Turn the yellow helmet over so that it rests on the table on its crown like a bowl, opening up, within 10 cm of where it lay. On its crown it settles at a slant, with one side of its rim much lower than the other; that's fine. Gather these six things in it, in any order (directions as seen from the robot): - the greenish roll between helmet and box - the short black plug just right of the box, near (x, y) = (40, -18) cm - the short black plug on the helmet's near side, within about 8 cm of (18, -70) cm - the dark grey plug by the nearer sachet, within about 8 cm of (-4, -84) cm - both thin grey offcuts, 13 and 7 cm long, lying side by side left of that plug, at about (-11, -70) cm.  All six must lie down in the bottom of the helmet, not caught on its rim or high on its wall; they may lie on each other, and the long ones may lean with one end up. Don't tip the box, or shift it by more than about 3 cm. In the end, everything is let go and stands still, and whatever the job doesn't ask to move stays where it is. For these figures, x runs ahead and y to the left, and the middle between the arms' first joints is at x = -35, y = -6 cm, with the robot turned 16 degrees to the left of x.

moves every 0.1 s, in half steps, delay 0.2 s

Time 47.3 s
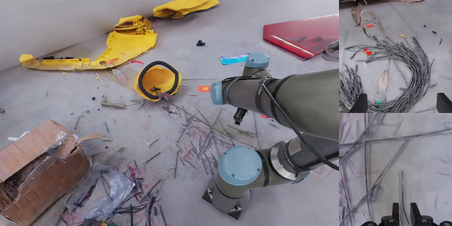C547 R576690410500600500558500582018 L360594220457586528557502582087

R500538497
R502510499
hold
hold
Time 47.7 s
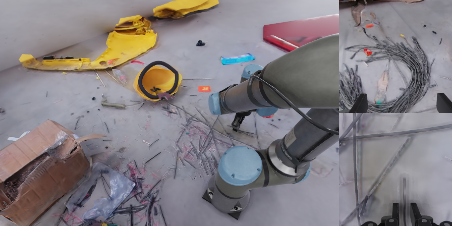C547 R576700410500600500557500582018 L360594220457586528557502582087

hold
R500500500500500500482
R498500501500500500482
R500500500500500500483
hold
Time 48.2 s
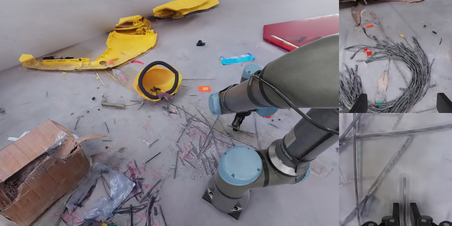C547 R577700410500600500557500582011 L360594220457586528557502582087

R500494500
R500488500
R500476500
R500470500
R498478501
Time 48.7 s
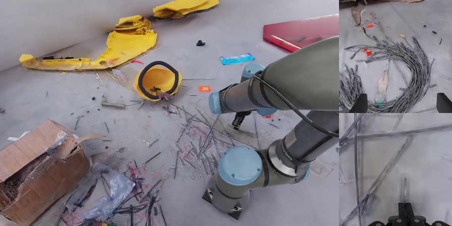C547 R577699410500600500557500582004 L360594220457586528557502582087

R498480501
R500476500
R500474500
R500486500
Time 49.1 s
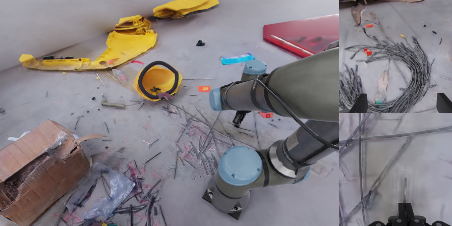C547 R576695410500600500557500582004 L360594220457586528557502582087

hold
hold
hold
R491496515501494502496
